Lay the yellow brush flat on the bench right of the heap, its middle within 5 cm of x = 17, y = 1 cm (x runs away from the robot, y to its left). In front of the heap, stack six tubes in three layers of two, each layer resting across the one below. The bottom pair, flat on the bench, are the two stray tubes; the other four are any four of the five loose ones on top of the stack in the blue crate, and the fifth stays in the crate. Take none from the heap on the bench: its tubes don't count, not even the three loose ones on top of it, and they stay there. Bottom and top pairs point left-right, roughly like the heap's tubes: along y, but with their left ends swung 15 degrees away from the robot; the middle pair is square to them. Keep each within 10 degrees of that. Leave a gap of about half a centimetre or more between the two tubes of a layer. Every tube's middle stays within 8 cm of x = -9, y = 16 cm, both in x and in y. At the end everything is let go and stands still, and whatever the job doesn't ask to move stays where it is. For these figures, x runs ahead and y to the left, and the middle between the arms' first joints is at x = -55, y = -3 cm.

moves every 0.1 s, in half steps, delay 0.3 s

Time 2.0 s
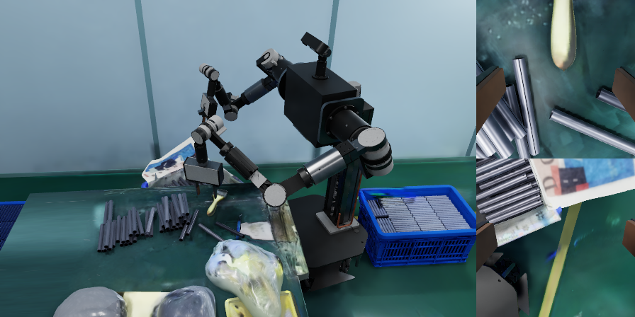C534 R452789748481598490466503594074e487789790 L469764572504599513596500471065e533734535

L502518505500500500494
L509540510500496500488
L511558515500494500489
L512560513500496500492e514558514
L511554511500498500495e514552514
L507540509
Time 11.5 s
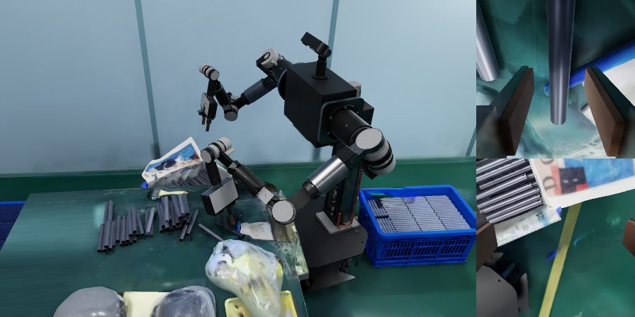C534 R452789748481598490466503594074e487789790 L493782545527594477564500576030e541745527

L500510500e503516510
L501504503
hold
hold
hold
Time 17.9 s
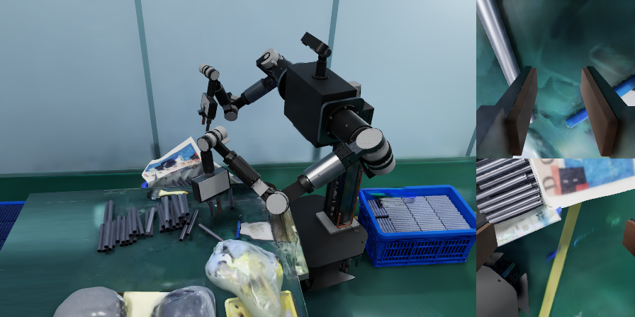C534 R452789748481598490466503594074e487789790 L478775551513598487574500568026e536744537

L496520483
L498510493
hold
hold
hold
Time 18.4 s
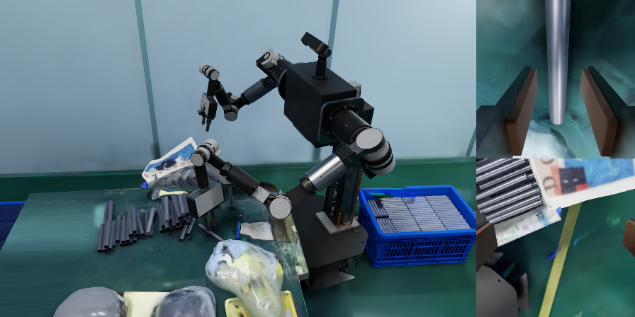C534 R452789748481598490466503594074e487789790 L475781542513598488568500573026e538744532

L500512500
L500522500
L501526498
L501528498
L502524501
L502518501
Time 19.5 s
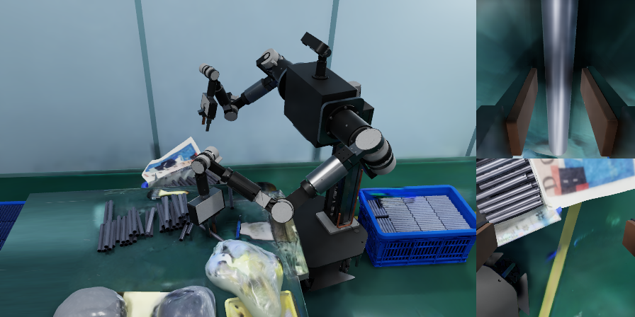C534 R452789748481598490466503594074e487789790 L475788542513598488568500573026e540748531

L500500500500500500493
L500500500500500500487
L500500500500500500488
L500500500500500500491
L500500500500500500495
L500500500500500500495
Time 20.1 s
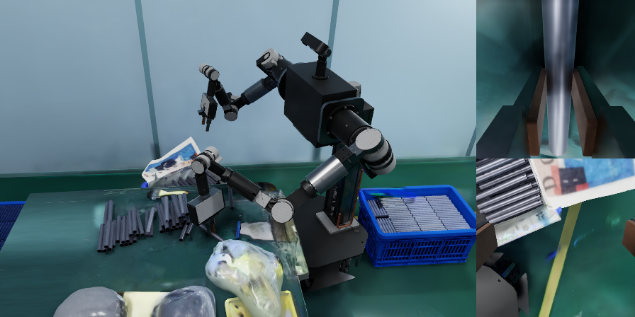C534 R452789748481598490466503594074e487789790 L475788542513598488568500573014e540748531

L500500500500500500494
hold
hold
hold
L500486500
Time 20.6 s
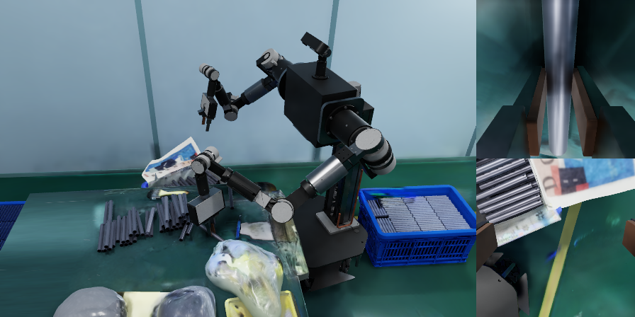C534 R452789748481598490466503594074e487789790 L475788542513598488568500573014e539748532

L500474500
L500452517500506500490
L501436532500512500490
L502460575502530501490
L506488615502546501490
L509498631500550500490
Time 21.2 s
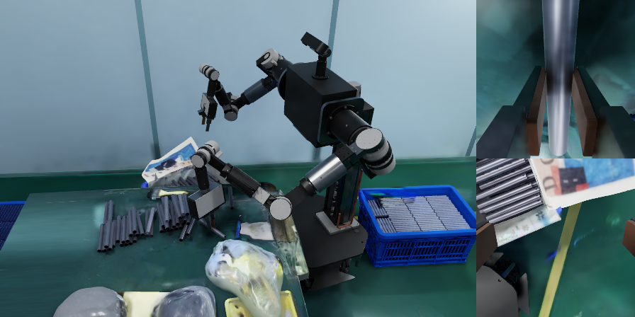C534 R452789748481598490466503594074e487789790 L476778548512598487574500568014e537745536

L508500633500552500490
L509500629500550500490
L509500625500548500490
L505516600500538500490
L505530577500530500490
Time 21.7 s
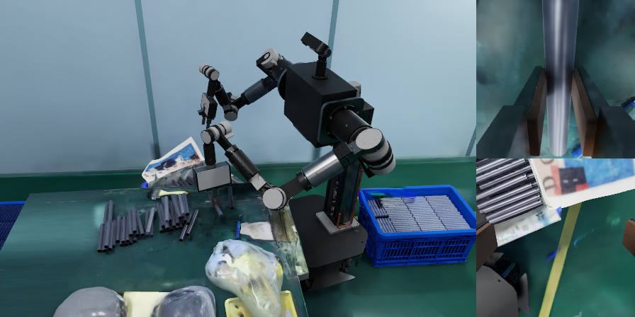C534 R452789748481598490466503594074e487789790 L478778582505598483596500527014e533746549

L505540538500516500490
L501544509
L500532500
L501520498
L501510498
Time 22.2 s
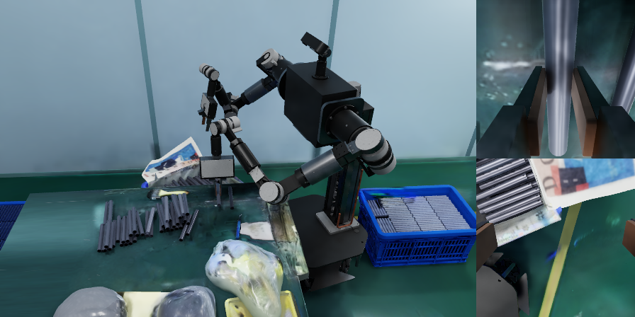C534 R452789748481598490466503594074e487789790 L479786595502599483600500509014e532748557

hold
hold
hold
L500500500500500500514
L500500500500500500512
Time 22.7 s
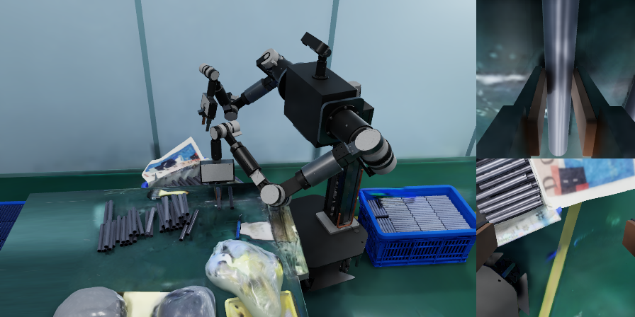C534 R452789748481598490466503594074e487789790 L479788595502598483600500509014e533750556

L500500500500500500505
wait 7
R496504492500492500500 L499488502
R493508485500486500500 L500476504
R488514468497472501500 L500448506
R481520453497458503500 L500424504
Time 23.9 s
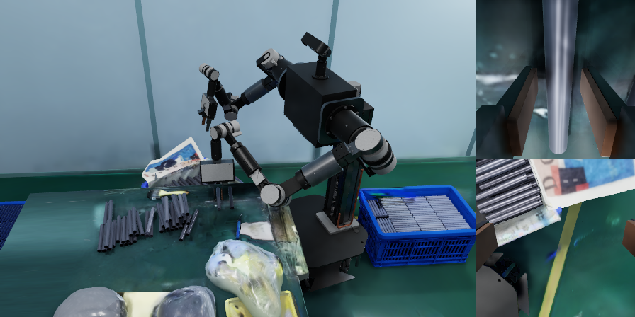C534 R452789747481598489464503593074e487789790 L479787595502598483600500509026e532749556

R475530435497444503500e495494513 L515424461506500502500
R469538422495432502500e489490511 L531434418512500502500
R467540417495424502500 L537448394512498502508
R467542411495420502500 L539458389512498502508
R466542408495420502500 L538464393513500500506
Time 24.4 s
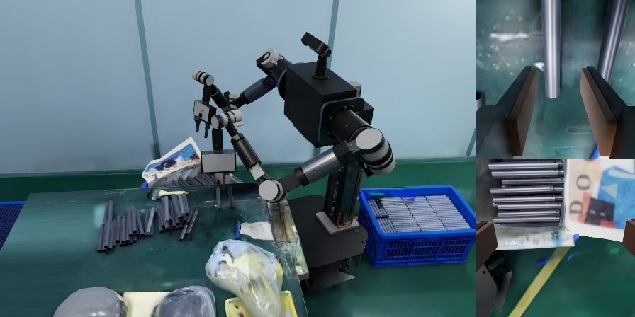C534 R445797730487596476421505561074e485787790 L484769584501599488600500509028e533744548

R464542408495420502500 L535466400513500500500
R463540409495420502500 L528472419510500502500
R465538412495422502500 L522478436506500502500
R470534420495430502500 L516484457504498501500
R473530428495438502500 L510490474
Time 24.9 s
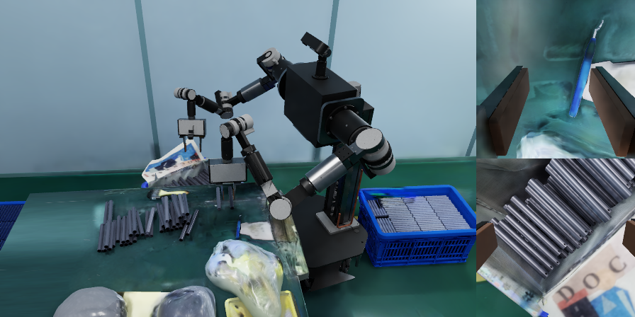C534 R435808705507595469401504488074e477781782 L493760559500600498600500509036e539746530

R478522445497452503500 L504496489
R482516457497464501500
R488512470497476501500e493486455
R493506478499484502500e501494464
R500504489500492500500
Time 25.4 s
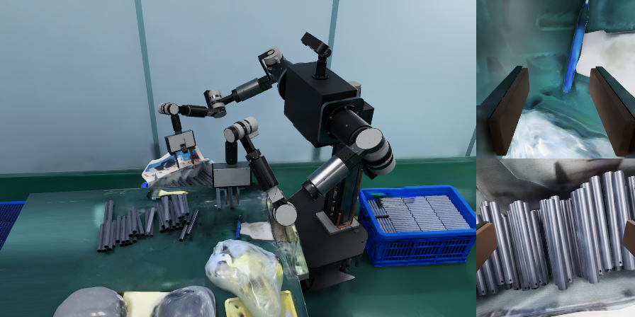C534 R429815690519594472417501445074e470774770 L495759554500600500599500510036e542745525

hold
hold
hold
R493506495503500503493
R486512493509500505493
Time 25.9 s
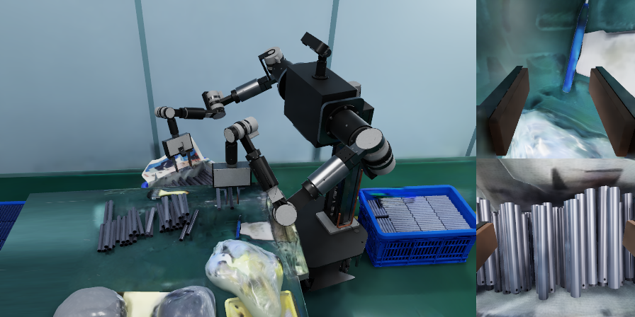C534 R429816688521594473421500439074e469771763 L495759554500600500600500510036e542745525

R470528482519498513477
R455540472525498520479
R448554468526498521473
R446566467528498521478e511474408
R459562472518500515487e517482419
R475556476508500507493
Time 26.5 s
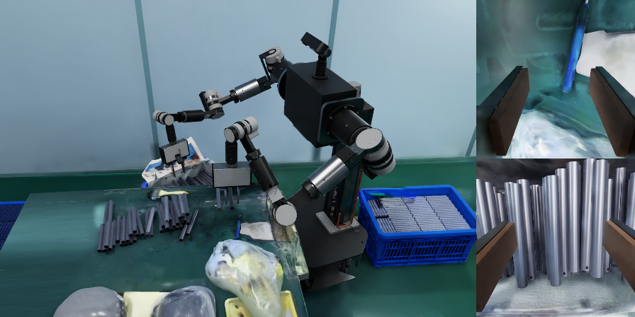C534 R417828682505600493421500439035e468767752 L495759554500600500600500510036e542745525

R485540488
R492524493
R497512497
hold
hold
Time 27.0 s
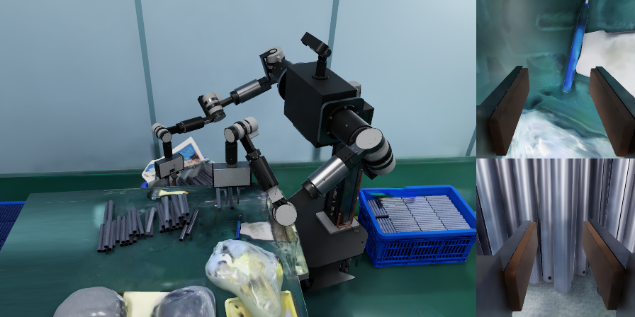C534 R411839678500600499421500439026e470763739 L495759554500600500600500510036e542745525

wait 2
R500510500
R500520500
R500526500
R500528500
R502524501
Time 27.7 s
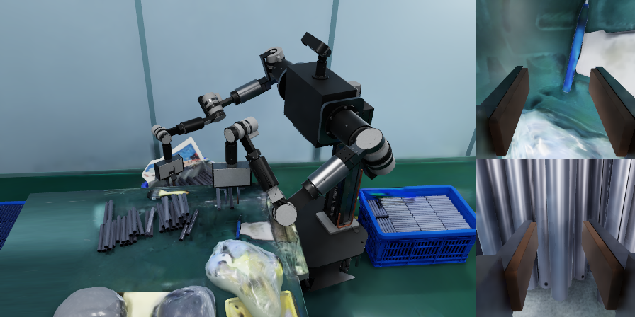C534 R411842678500600499421499439025e471763738 L495759554500600500600500510036e542745525

R502518501
R500510500
Re505500491
hold
hold
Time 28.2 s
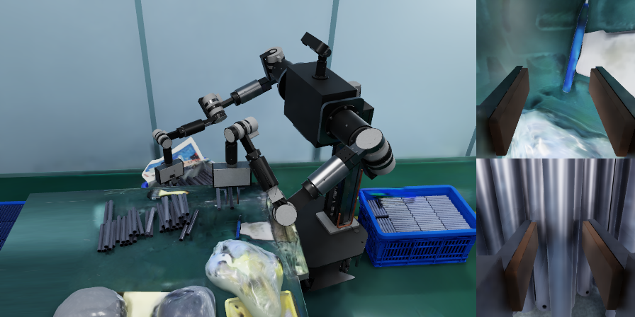C534 R411846678500600500421500439025e472763737 L495759554500600500600500510036e542745525

hold
hold
hold
hold
R500500500500500500493
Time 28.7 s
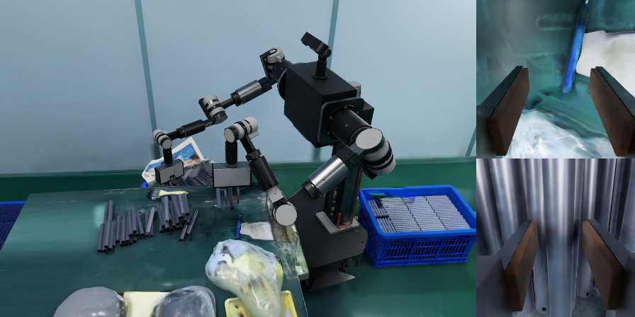C534 R411846678500600500421500439025e472764736 L495759554500600500600500510036e542745525

R500500500500500500493
R502500501500500500487
R502500501500500500488
R500500500500500500491
R500500500500500500495
R500500500500500500495
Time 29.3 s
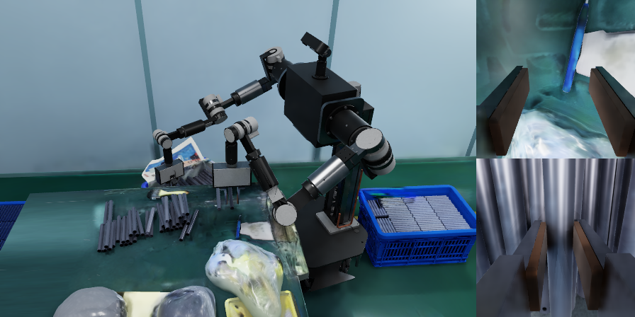C534 R411846678500600499421500438014e472764736 L495759554500600500600500510036e542745525

R500500500500500500495
hold
hold
hold
R500488500501504498490
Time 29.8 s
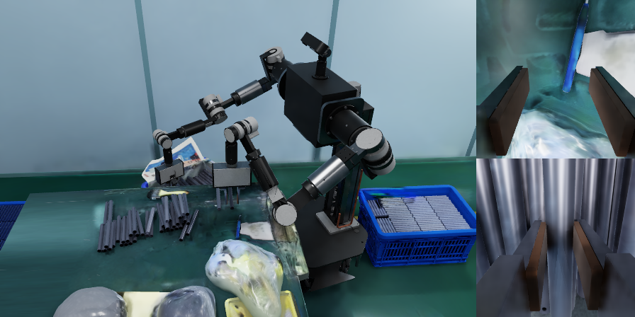C534 R411846678500600499421500438014e472763737 L495759554500600500600500510036e542745525

R500474500501506498490
R501444498497516497490
R501422496496524494490
R517402483493540489490
R535388468493554485490
R551392455492562482490e508492479
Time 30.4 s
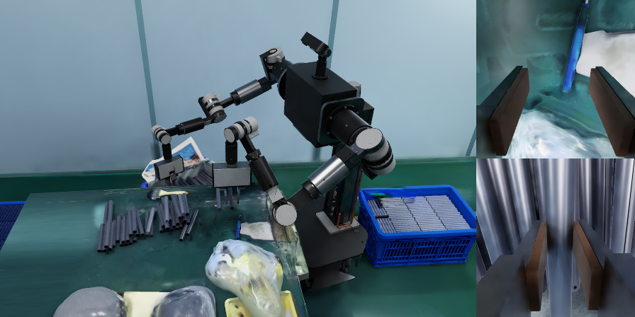C534 R413833677505600498412503452014e471762736 L495759554500600500600500510036e542745525

R563396445491570479490e519504473
R571400441489572479490
R571400441489570479490
R572402439489570479490
R570404439489570479490
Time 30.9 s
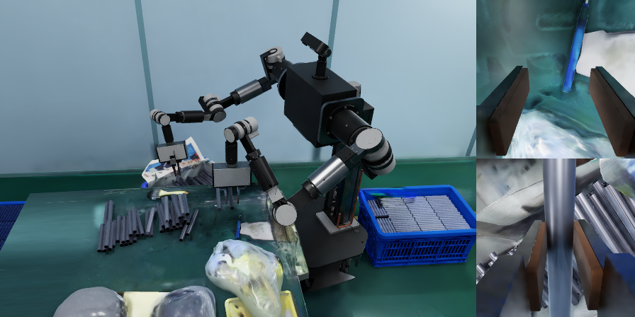C534 R429804665517597482403520514014e473760732 L495759554500600500600500510036e542745525

R574416427490566481490
R578426418492562482490
R580444406491554484490
R581460398492548486490
R580476393494540487490
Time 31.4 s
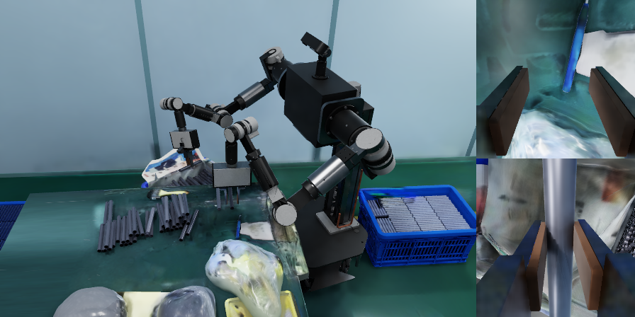C534 R449781645517591462435539566014e485763720 L495759554500600500600500510036e542745525

R580486389493534489490
R581488387493534489490
R580490389496534488490e537490465
R579490391496534488490e498484489
R571492396496532492490
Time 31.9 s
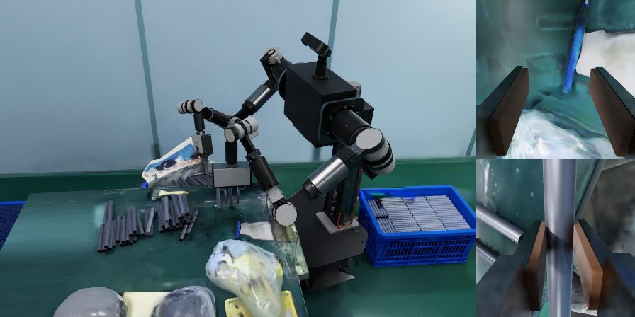C534 R470776616510587452470549582014e498762706 L495759554500600500600500510036e542745525

R556512414498522495490
R541530430499514497490
R524538453501506498490
R510538472
R505528487
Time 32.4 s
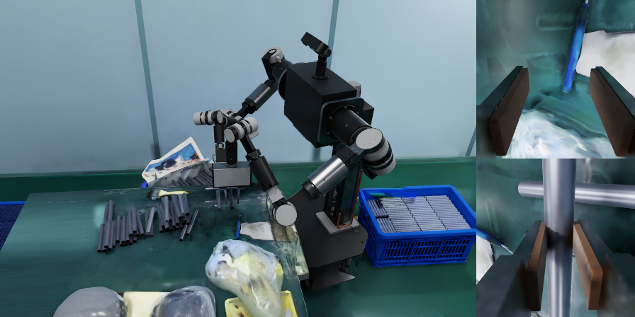C534 R485778593505585447492553584014e500759702 L495759554500600500600500510036e542745525

R501518498
R500508500
hold
hold
hold
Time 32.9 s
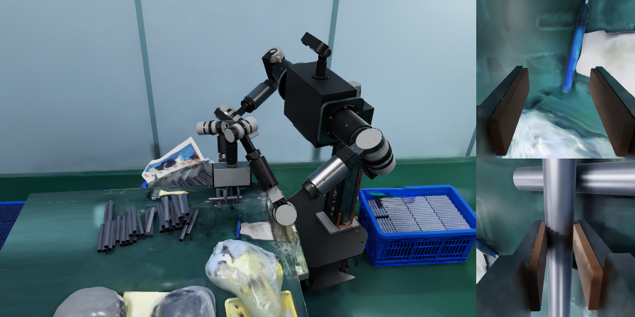C534 R486784589505585448492553585014e498758702 L495759554500600500600500510036e542745525

R500500500500500500514
R500500500500500500512
R500500500500500500505
hold
hold
hold
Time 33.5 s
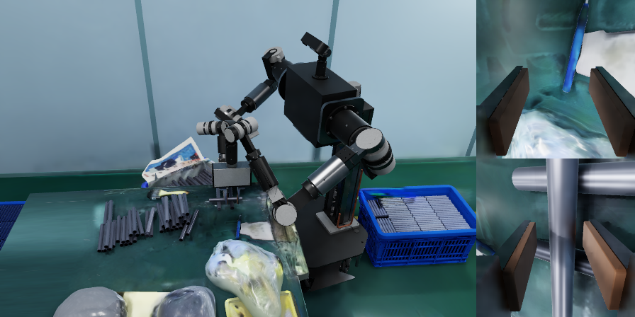C534 R486784589505585448492553585026e498758703 L495759554500600500600500510036e542745525

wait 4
R500490506
R499478515
R489462536499496502500
R481450557500492504500
R458472585504476508500
R438496603505462510500
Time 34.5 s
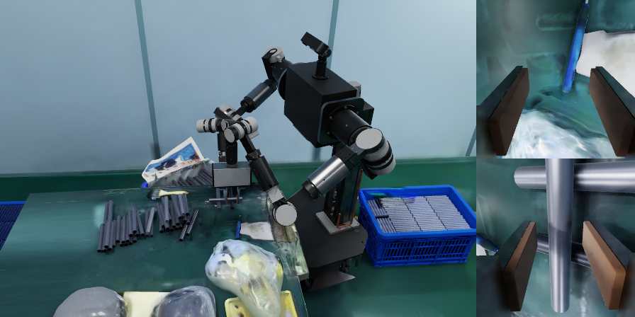C534 R485780594506585448490552585026e495758705 L495759554500600500600500510036e542745525

R428508612504460512500
R429512615504460512500
R429516615506460513500e457514563
R428516612506458513500e463510559
R430528608505452515500
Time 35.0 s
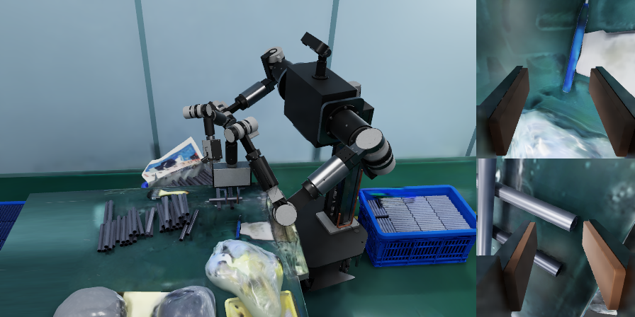C534 R469778624514589456454545576026e481760721 L495759554500600500600500510036e542745525

R428538608506448517500
R427552603508444518500
R430564596508440518500e479504545
R433578588510434519500e489508534
R436586579510432519500
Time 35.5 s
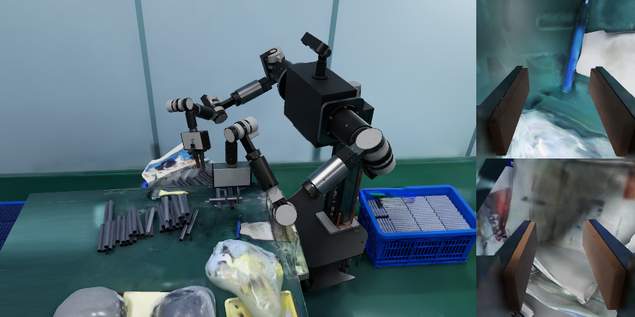C534 R452787650519593468419533549026e471762736 L495759554500600500600500510036e542745525

R435590576509432521500
R436594574509432521500
R439596573511432521500e502520529
R439594571511432521500e509528527
R452590559507444515500
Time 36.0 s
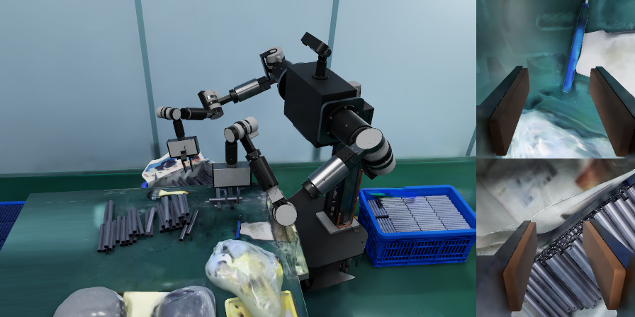C534 R435810671514598488402513488026e467763747 L495759554500600500600500510036e542745525

R459586553506454513500
R469574542505468510500
R479564533504480506500
R490544520503488503500e519524501
R496526511e519522494
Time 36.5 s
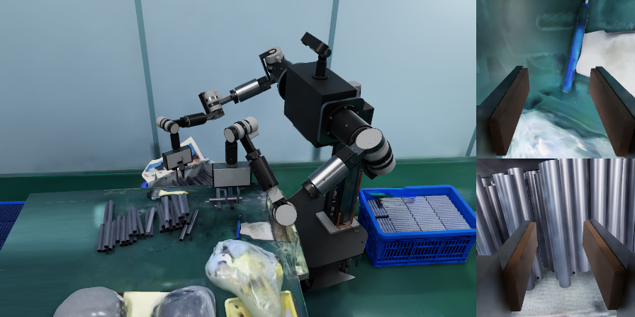C534 R422833686502600499418501443026e468769754 L495759554500600500600500510036e542745525

R499514502
R499504502
hold
hold
R501510498
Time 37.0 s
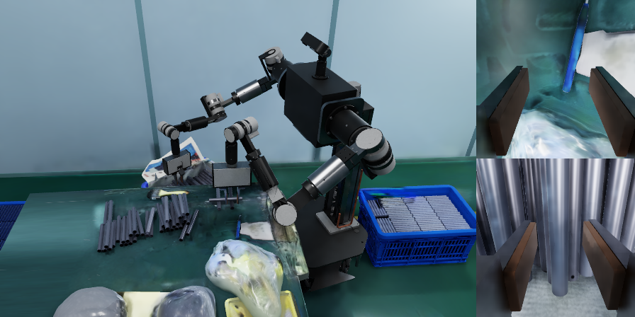C534 R420840689500600500421500438026e471773755 L495759554500600500600500510036e542745525

R501520498
R502526501
R502528501
R502524501
R500520500e516514491
R500510500e514512490
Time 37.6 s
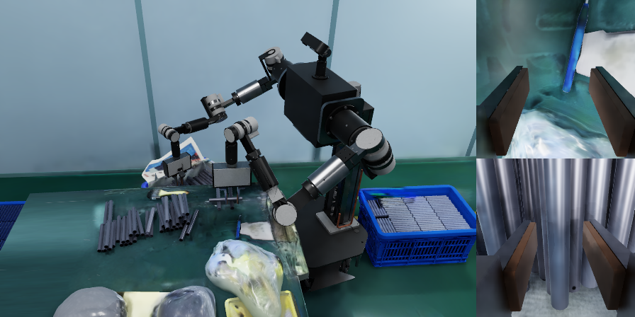C534 R420845689500600500421500438026e472774755 L495759554500600500600500510036e542745525

R503502499
R500500500
hold
R500500500500500500493
R500500500500500500493
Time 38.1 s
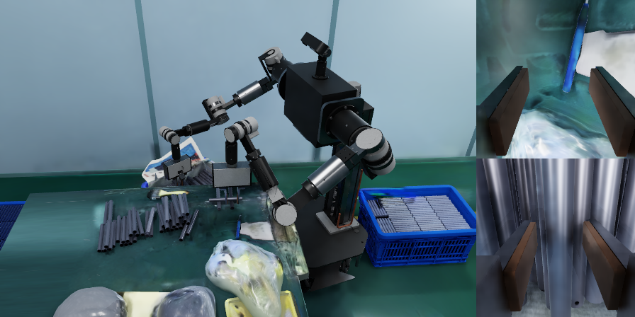C534 R420847689500600500421500438026e474775753 L495759554500600500600500510036e542745525

R500500500500500500487
R500500500500500500488
R500500500500500500491
R500500500500500500495
R500500500500500500495
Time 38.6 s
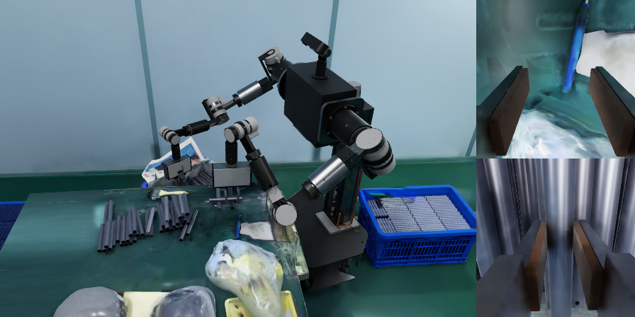C534 R420847689500600500421500438014e474775753 L495759554500600500600500510036e542745525

R500500500500500500495
hold
hold
hold
R500488500500502500490
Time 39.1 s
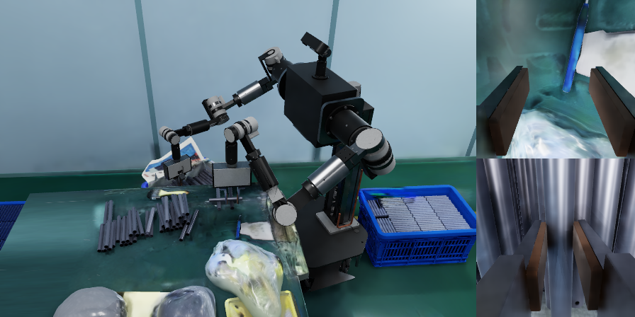C534 R420847689500600500421500438014e474775753 L495759554500600500600500510036e542745525

R500478500498506499490
R501450498499514497490
R503428497500522496490
R513408481496536494490
R526394469495548492490e500486470
R542396450493558489490e510490450
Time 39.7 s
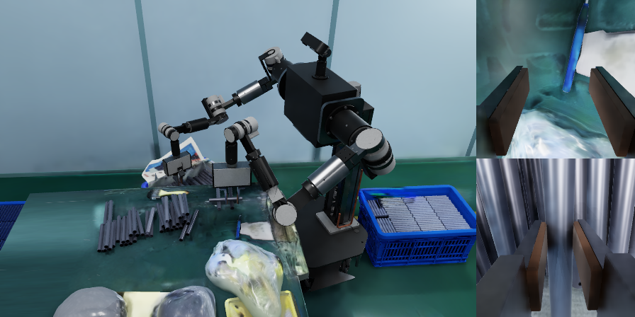C534 R421835688503600499413502451014e473773751 L495759554500600500600500510036e542745525

R557404434492564486490
R559406433494564487490
R559406433493566489490
R560406431492566488490
R562406431492564486490
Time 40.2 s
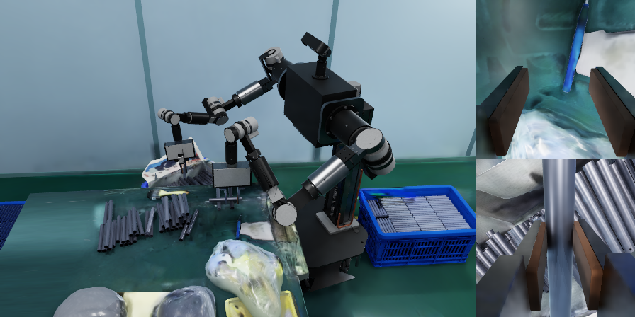C534 R435808674511599490401512507014e476769740 L495759554500600500600500510036e542745525

R563412428494564487490e541486424
R565418422494564487490e547484419
R571430413492560486490
R571442407493556489490
R572458399495552490490
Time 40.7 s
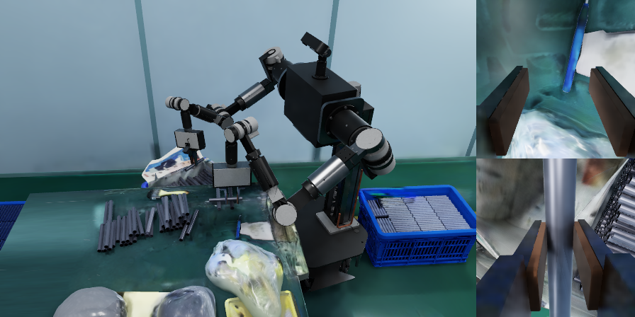C534 R452785655512596476426525563014e485766722 L495759554500600500600500510036e542745525

R573470395495548490490
R574480393495544490490e552484447
R574486393495542492490e539482459
R568490399496538492490
R566492403496536492490
